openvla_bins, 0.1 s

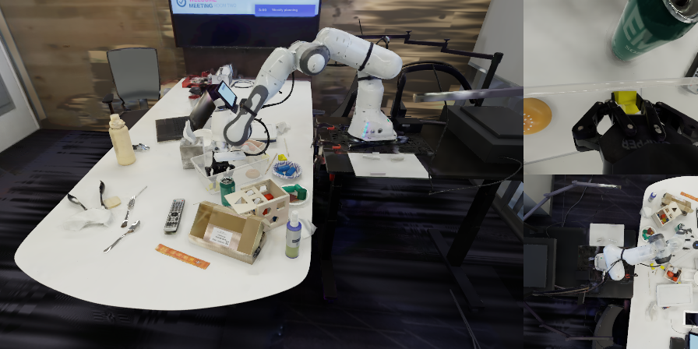R -193 50 1406, -6 95 32, -86 11 -49, 48. Camera 838, 0 -84 -55

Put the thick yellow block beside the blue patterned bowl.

131 115 122 128 127 127 23
